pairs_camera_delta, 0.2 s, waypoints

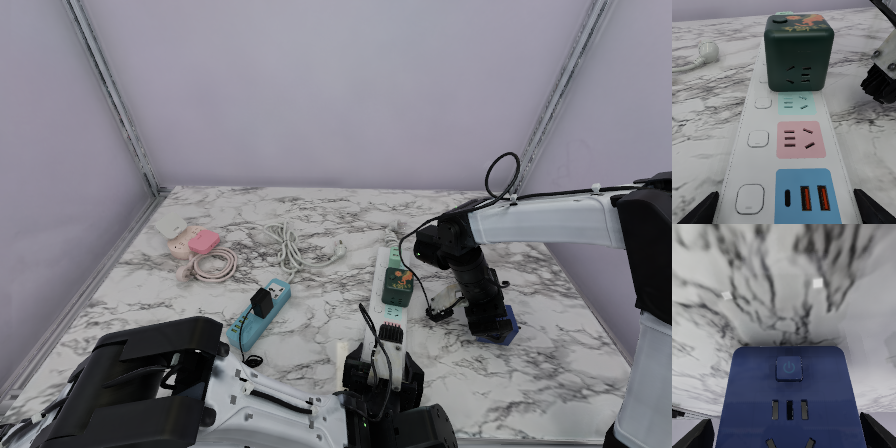R 306 186 603, 50 72 48, 16 -63 76, 81. L 87 239 566, 19 -35 92, 98 14 -15, 78. Camera 575, 2 -76 -65

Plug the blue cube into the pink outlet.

R: position x=+3 y=+0 z=+2 rotation rx=+0.8 ry=-1.1 rz=+0.4 grip=-42 | L: position x=-9 y=+26 z=+14 rotation rx=-2.8 ry=-1.1 rz=+3.4 grip=-41
